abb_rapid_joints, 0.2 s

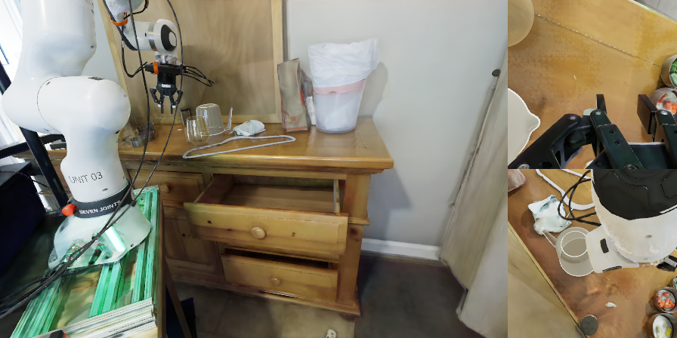R joints 56 20 15 -104 3 109 -8, 163 549 128, -23 -17 -96, -96 22 19, 36. Camera 202 -590 352, 24 86 -45, 94 -32 -9
MoveAbsJ [56.4,19.8,15.0,-103.5,3.3,109.1,-7.5], vmax, fine, tool0;
g_MoveTo 36.2;

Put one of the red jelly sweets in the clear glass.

MoveAbsJ [60.0,28.8,15.4,-92.9,3.5,103.8,0.8], vmax, fine, tool0;
g_MoveTo 35.9;
